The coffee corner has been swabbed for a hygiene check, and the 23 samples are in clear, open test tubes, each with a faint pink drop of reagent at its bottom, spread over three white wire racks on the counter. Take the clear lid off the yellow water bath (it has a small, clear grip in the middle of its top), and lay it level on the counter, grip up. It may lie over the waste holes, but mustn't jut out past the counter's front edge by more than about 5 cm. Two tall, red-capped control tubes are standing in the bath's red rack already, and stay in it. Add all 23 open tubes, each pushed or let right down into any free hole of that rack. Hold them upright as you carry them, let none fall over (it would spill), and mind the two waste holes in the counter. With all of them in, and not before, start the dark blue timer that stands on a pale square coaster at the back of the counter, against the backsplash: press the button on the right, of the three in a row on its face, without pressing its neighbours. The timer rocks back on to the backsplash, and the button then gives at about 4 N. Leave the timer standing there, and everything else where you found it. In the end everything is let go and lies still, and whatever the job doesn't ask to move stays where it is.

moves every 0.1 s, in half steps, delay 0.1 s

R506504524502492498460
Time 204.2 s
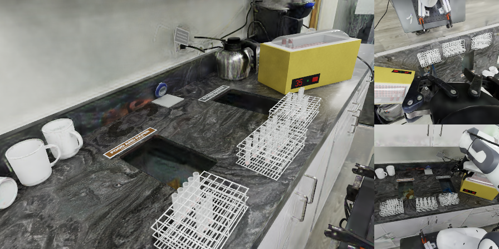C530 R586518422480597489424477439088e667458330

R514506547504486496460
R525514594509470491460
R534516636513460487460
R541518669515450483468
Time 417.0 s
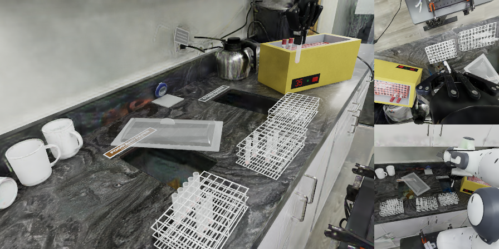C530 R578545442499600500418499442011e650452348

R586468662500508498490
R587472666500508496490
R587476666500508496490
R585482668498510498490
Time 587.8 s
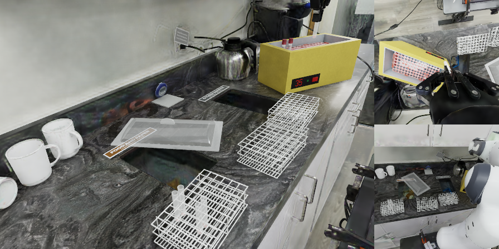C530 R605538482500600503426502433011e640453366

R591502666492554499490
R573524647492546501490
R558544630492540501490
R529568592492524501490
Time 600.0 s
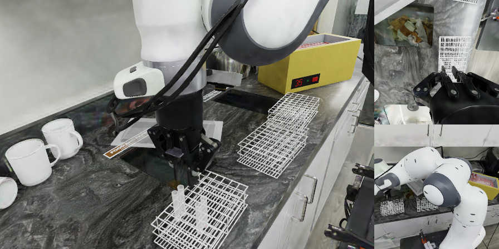C530 R496580341501600499582499443027e603462355

R474516506
R476512506
R476510506
R476510506
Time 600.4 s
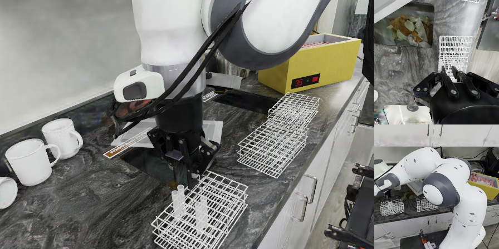C530 R496581341501600499583499444027e602463355

R476510506
R478508506
R482506503
R488504503
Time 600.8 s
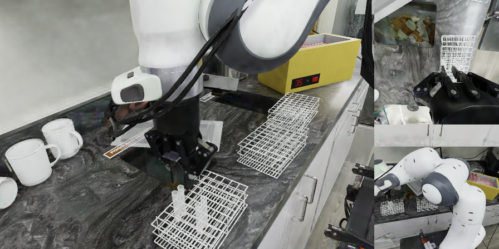C530 R494582341500600500583500444027e601463355

R494500500
hold
hold
R504496500
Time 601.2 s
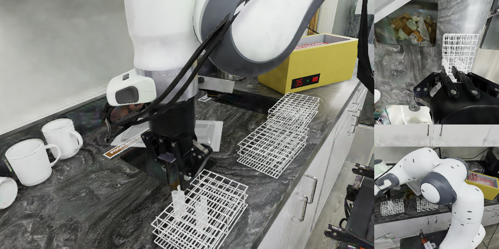C530 R493583341500600500582500443027e599464356

R504498502
R504498502
R504498502
R504498502
R504498502
R504498502
R504498502
R504498500
R504498500
R504498500
R504498500
R504498502
R504498502
R504506502
R502516504
R502526502
R502534502
R500540498
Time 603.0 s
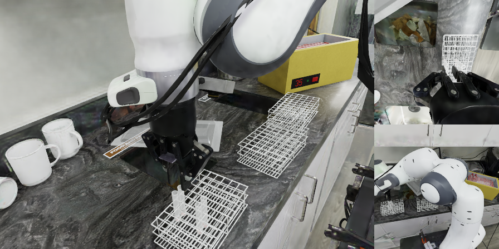C530 R493583342500600501582500443027e599464356

R494544496
R490540497
R488536497
R488528497
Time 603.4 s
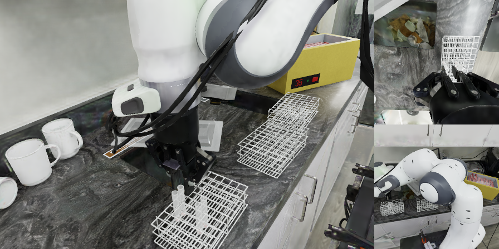C530 R495587342501600501583499444027e598465356

R488522495
R490518495
R490516495
R490516495
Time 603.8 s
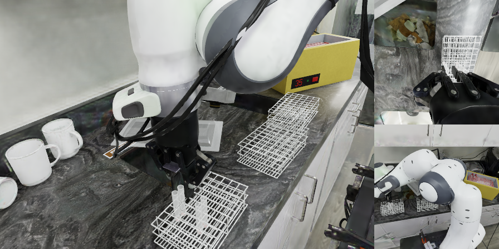C530 R494588342502600501583499444027e597466356

R490516497
R492514497
R494510498
R496506498
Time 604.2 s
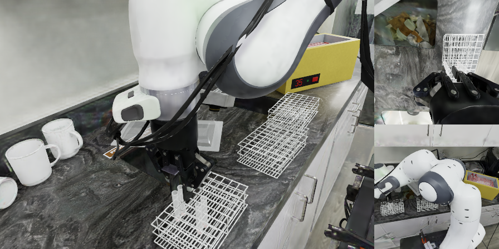C530 R494590342500600500582500443027e597466356

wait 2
R498496500
R498496500
R498496500
R498496500
R498496500
R498496500500500500473
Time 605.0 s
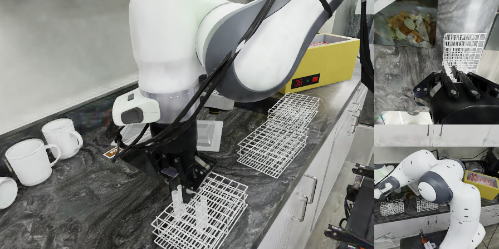C530 R493590342500600500582500443027e596466356

R498496500500500500473
R500498500500500498477
R500498500500500498486
R502498500500500498489
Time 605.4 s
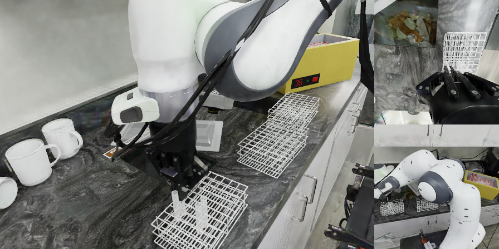C530 R493590342500600500582501443011e596466356

R502500500500500498489
R504500500500500498489
R504500500
hold
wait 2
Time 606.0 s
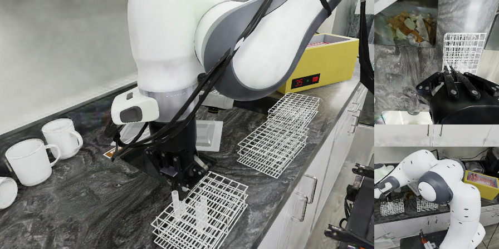C530 R493590342500600500582500443011e596466356

R502482494
R503464490
R505446488
R507432489
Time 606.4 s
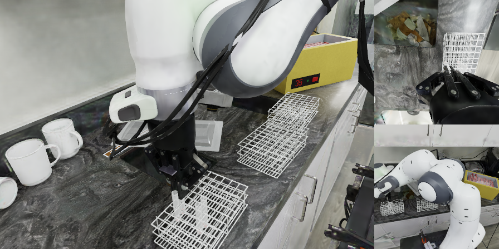C530 R493588342501600501582500443011e597466356

R509424489
R509422491
R509422491
R509422491
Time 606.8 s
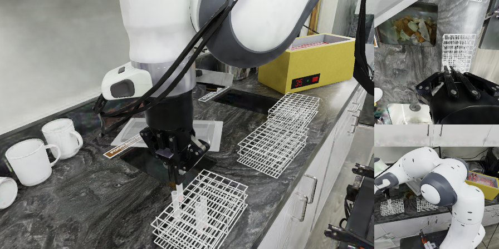C530 R492578341500600502582501443011e601463355

R514404497
R516384501
R545388543496506500490
R574402583496512500490
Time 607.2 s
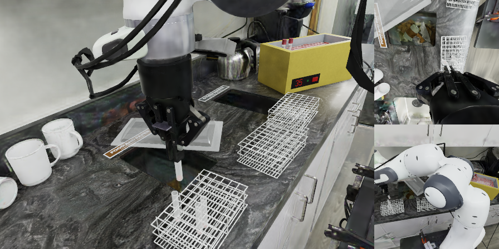C530 R493565341501600502581501441011e606460353

R603432621496518500490
R625460643496520502490
R637478648496522502490
R645486646496522502490
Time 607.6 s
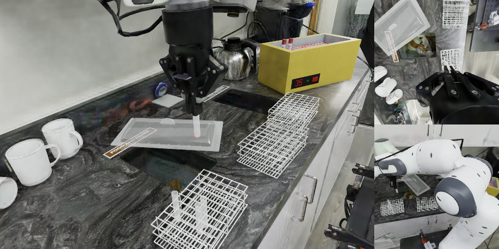C530 R504553359501600501574500433011e619455353

R645488642498522504490
R643486638498522504490
R640486636498522504490
R638484634498522504490
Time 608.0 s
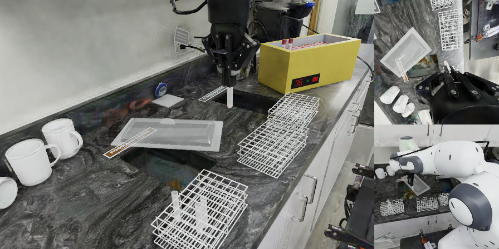C530 R522550383502600501564500423011e632452351

R634486634496524504490
R632486633498526504490
R630486635498542504490
R628488635500556504490
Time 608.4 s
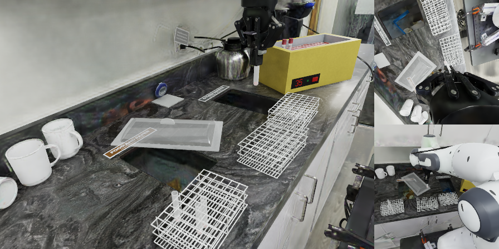C530 R540547405502600500550499414011e641452349

R628488637500568502490
R627488637502574502490
R625488637502578500490
R621486637502578500490
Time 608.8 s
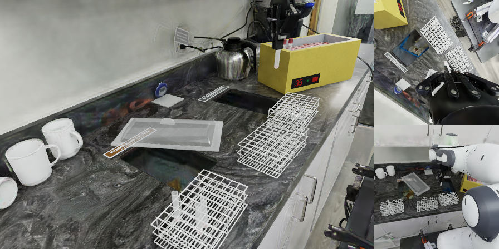C530 R559544428500600499518499402011e645452349

R617482642502580500490
R613480646502580498490
R611484650500580498490
R608488654500580496490
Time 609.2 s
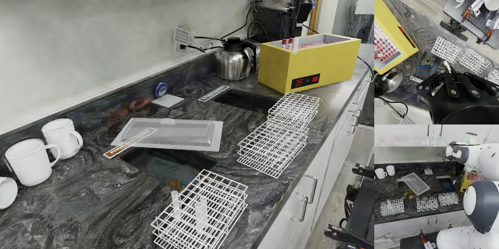C530 R578541448499600500477500403011e646452351

R608492658498578496490
R606494661498578496490
R606498663498570496490
R606500663498562498490
